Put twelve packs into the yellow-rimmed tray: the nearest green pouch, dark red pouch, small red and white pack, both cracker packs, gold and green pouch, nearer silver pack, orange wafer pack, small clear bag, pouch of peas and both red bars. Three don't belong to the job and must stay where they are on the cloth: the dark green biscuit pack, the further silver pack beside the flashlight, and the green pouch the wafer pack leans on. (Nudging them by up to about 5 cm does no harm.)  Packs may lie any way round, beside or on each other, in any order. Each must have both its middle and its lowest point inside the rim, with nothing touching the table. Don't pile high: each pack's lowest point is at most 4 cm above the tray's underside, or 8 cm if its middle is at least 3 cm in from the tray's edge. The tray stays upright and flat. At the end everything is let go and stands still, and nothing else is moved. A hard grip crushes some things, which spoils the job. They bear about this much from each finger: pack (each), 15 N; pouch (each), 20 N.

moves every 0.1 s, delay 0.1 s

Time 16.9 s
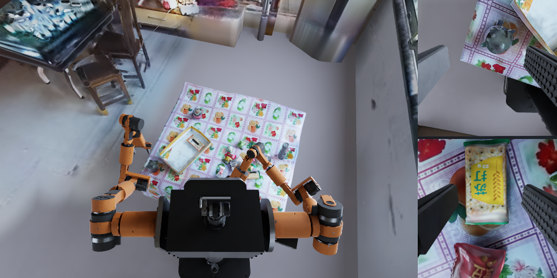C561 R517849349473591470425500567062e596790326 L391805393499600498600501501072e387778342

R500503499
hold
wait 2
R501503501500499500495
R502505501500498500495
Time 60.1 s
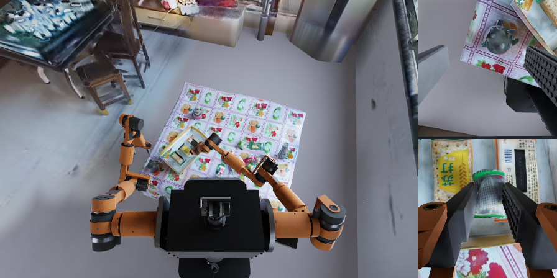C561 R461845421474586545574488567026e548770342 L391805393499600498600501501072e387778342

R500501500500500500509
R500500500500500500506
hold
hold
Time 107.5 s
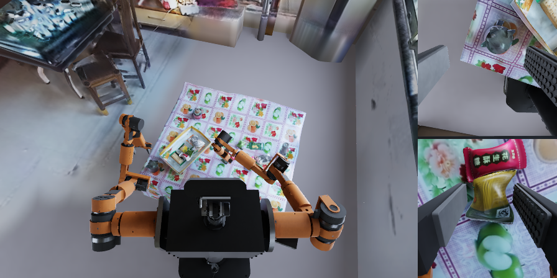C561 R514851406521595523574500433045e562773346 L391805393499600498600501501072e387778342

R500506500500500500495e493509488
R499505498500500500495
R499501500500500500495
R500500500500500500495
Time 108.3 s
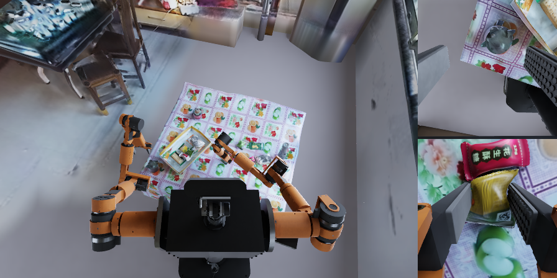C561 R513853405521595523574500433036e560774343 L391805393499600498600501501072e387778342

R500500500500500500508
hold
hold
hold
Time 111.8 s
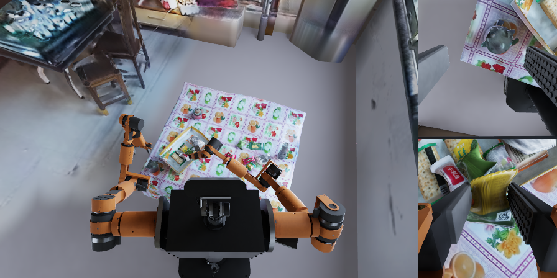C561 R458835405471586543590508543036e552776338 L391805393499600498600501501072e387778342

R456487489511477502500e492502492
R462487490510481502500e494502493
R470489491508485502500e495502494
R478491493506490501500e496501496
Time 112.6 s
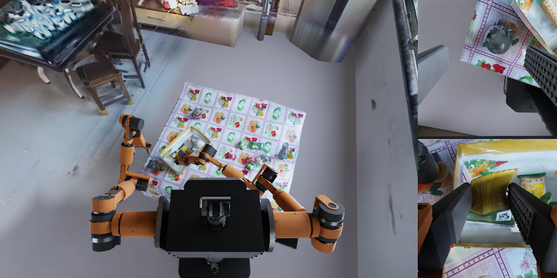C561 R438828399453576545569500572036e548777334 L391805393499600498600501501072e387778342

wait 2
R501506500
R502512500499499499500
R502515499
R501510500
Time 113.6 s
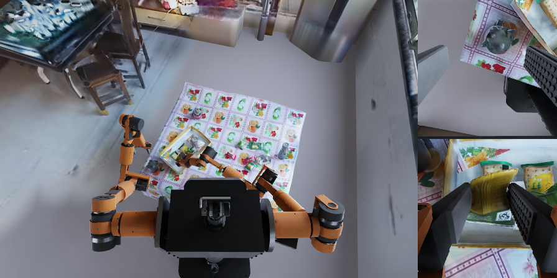C561 R439837400454577544569500573036e549779332 L391805393499600498600501501072e387778342

R500511499
R500513500
R500514500
R500510500e497504491
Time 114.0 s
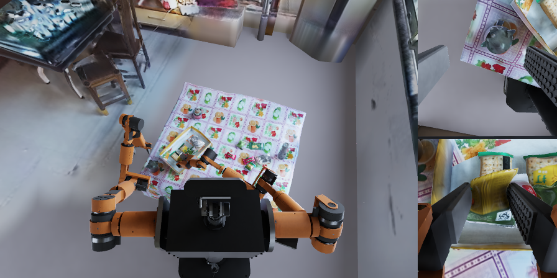C561 R439842400454577544569500573036e548779331 L391805393499600498600501501072e387778342

R500508499e497504491
R500507499
R501504500500500500514
R500501500500500500512
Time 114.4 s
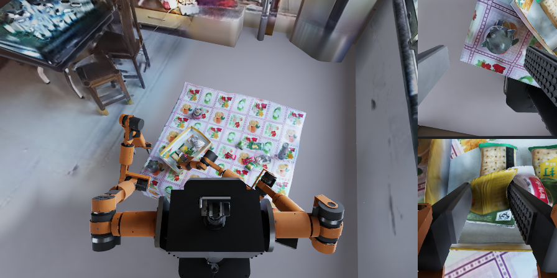C561 R439845399454577543569500573039e547780329 L391805393499600498600501501072e387778342

R500500500500500500509
hold
hold
hold
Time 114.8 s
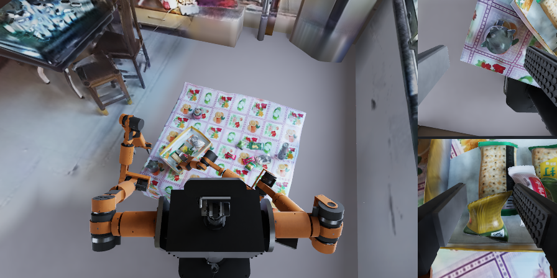C561 R439845399454577543569500573047e547780329 L391805393499600498600501501072e387778342

R500495500
R500489500
R500486500
R500485501
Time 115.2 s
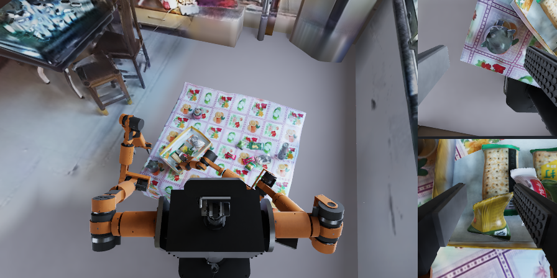C561 R439842398453577543568500573047e548780329 L391805393499600498600501501072e387778342

R500485501
R500486501
R500491500
R500491500500500500495
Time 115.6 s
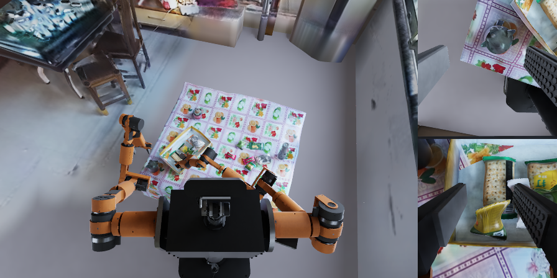C561 R439836398454577543568500573047e548779331 L391805393499600498600501501072e387778342

R500488500500500500495
R500485501500500500495
R500485501
R500491501
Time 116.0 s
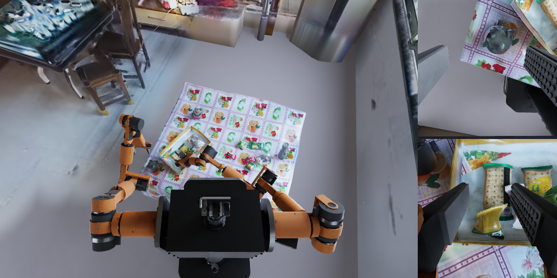C561 R439831399454578543568500573042e548778332 L391805393499600498600501501072e387778342

R500491500
R500488500
R500491501e503496507
R500497500e503498506
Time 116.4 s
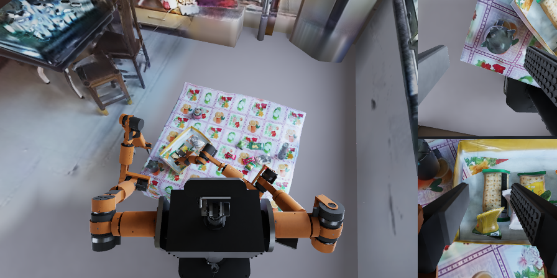C561 R439827399454577543568500573042e548777333 L391805393499600498600501501072e387778342

hold
hold
hold
R509504504500500499500e505502501
R534515513498499495500e518504506
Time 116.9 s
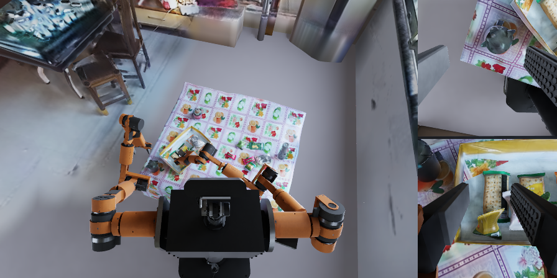C561 R440827399454577543568500573042e551777335 L391805393499600498600501501072e387778342

R566527522495498489500e533506512
R592532526492497487500e546506515
R608530525491495487500e556506514
R614524520490493488500e560504512
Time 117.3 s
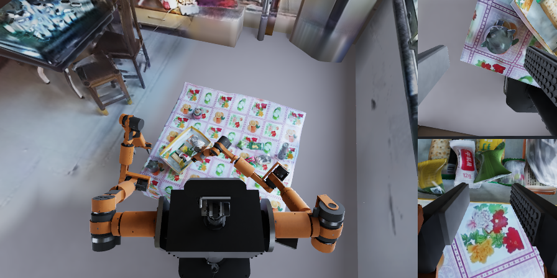C561 R481840409468590530561496579042e570779340 L391805393499600498600501501072e387778342

R609516513490492490500e559501509
R595507507491493493500e554499506
R574502503493494496500e543498503
R545500501496496498500e527499500
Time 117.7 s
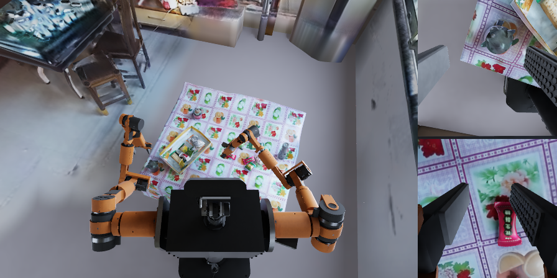C561 R515843412474595517552499585042e586779342 L391805393499600498600501501072e387778342

R517499501e511500500
R503499500
hold
hold
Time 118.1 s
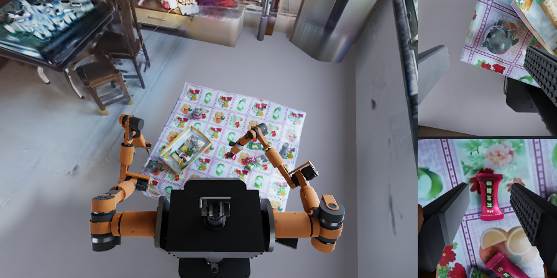C561 R519843412474595515551500586042e591779343 L391805393499600498600501501072e387778342

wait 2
R500507500500498500500e500502498
R500520500500495500500e500503497
R500522501500495500500e500503497
R500512500e500502498
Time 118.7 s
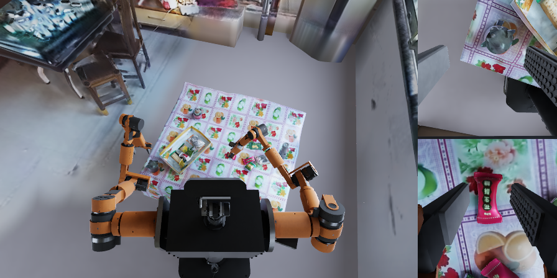C561 R519848412473595514547500589042e591779342 L391805393499600498600501501072e387778342

R500503500
hold
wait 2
R500504498500500500495
R499508497500499501495
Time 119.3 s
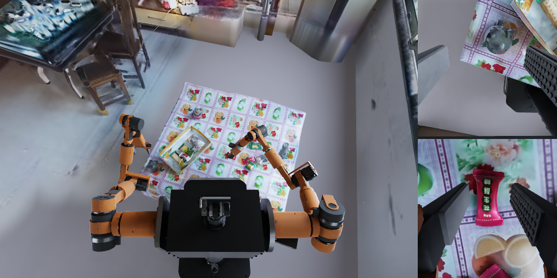C561 R519850412473595514546500589040e591780342 L391805393499600498600501501072e387778342

R499508498500499501495
R500507499500500500495
R501504500500500500495
R500502500500500500495
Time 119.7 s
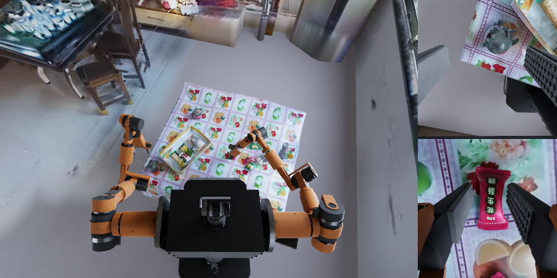C561 R519852412472595514545500589032e591781341 L391805393499600498600501501072e387778342

R500500500500501500495
R500500500500500500495
R500500500500500500495
R500500500500500500495
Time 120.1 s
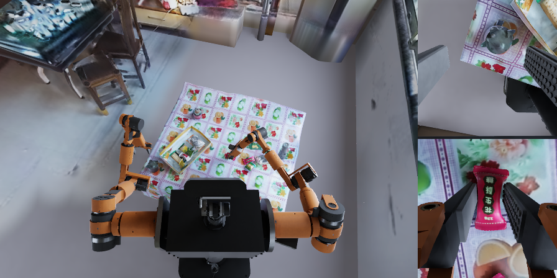C561 R519852411472595514545500589025e591781341 L391805393499600498600501501072e387778342

R501500500500500500495
hold
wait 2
R500500500500500500495
R500500500500500500508
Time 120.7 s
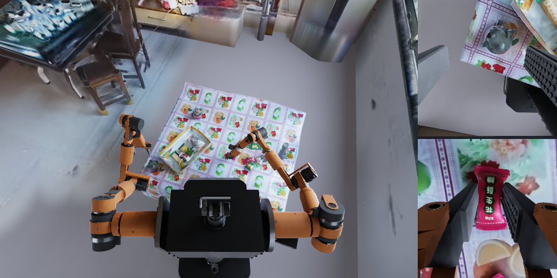C561 R519852411472595514545500589024e591781341 L391805393499600498600501501072e387778342

hold
hold
hold
R500494500
R500488500
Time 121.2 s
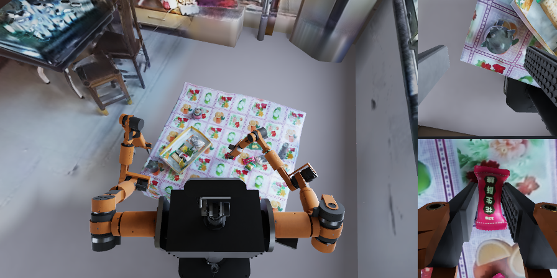C561 R519851411472595514545500589024e591781341 L391805393499600498600501501072e387778342

R500490500
R500490501
R500487500
R500485501
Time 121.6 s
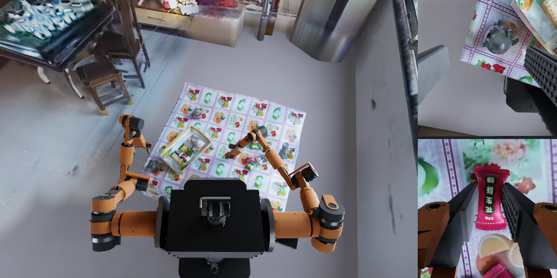C561 R519847411472595514545500589024e592780342 L391805393499600498600501501072e387778342

R500486500
R500491500
R500491500
R500487500
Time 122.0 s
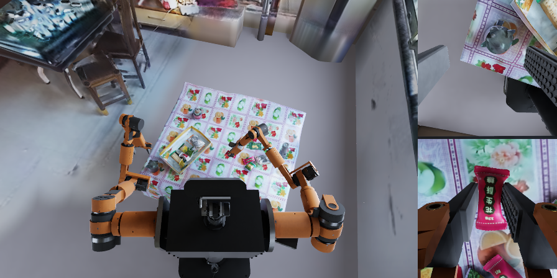C561 R519842411472595514545500589024e592779343 L391805393499600498600501501072e387778342

R500489501
R500495501
Re496502498
Re496503497
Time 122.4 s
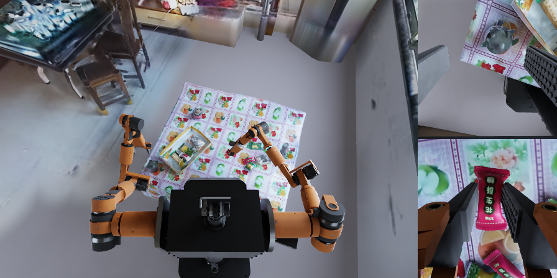C561 R519839412472595514546500589024e592778344 L391805393499600498600501501072e387778342

hold
hold
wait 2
R489501501501500501500e494501500
R460501502503501504500e480501500
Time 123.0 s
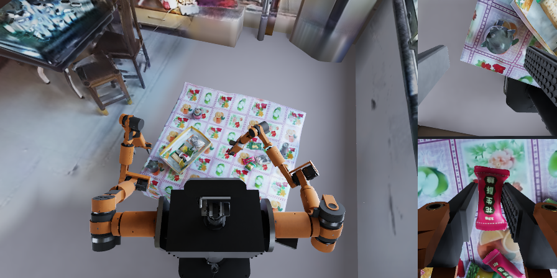C561 R515839412471594515546500589024e586778343 L391805393499600498600501501072e387778342

R424499502505501508500e463501500
R396494498507501511500e449499498
R382488492508501514500e443497495
R379482484508500515500e442495491
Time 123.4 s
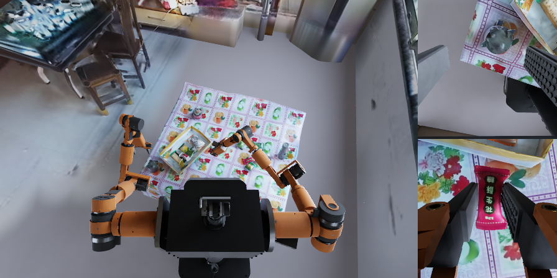C561 R478838411458587524548499588024e572778342 L391805393499600498600501501072e387778342

R391478479507499514500e447494490
R412478479505499512500e457493490
R445484485503499507500e473495493
R479494493502499502500e490498497
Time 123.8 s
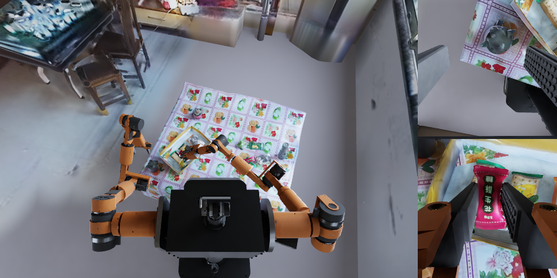C561 R441830404444577530547501588022e555776339 L391805393499600498600501501072e387778342

R496499499
hold
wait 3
R501506500
R502512501499501501500
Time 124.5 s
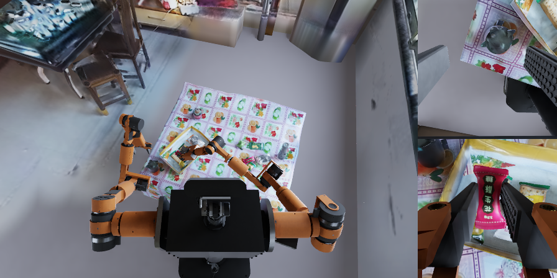C561 R441831404444577531548500588022e553776338 L391805393499600498600501501072e387778342

R502513501
R501514500
R500514499
R500514499
